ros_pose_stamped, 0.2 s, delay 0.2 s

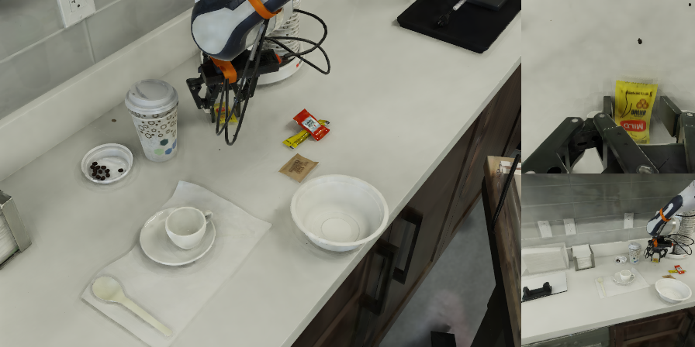R 630 -242 10, 0 0 -100, 86 51 0, 46. Camera 407 663 754, 12 -70 -70, -99 -16 0
pose: {position: {x: 0.6302, y: -0.2423, z: 0.0102}, orientation: {x: 0.497, y: 0.868, z: 0.000, w: 0.001}}
gripper: {position: 0.0462}

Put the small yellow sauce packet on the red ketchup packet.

pose: {position: {x: 0.6296, y: -0.2424, z: 0.0144}, orientation: {x: 0.496, y: 0.868, z: -0.003, w: 0.001}}
gripper: {position: 0.0298}
